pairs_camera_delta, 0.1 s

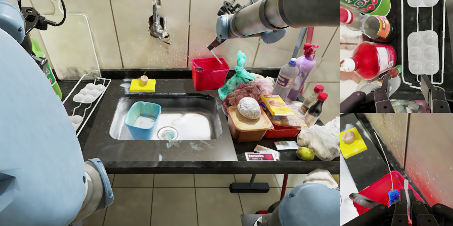R 186 -300 934, -54 35 76, 51 -59 63, 4. L -425 -109 618, -26 55 80, 95 30 11, 45. Camera 613, -2 -73 -68

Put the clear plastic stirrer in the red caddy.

R: position x=+2 y=+65 z=+58 rotation rx=-0.2 ry=-0.1 rz=+0.0 grip=-4 | L: position x=+0 y=+0 z=+0 grip=-1
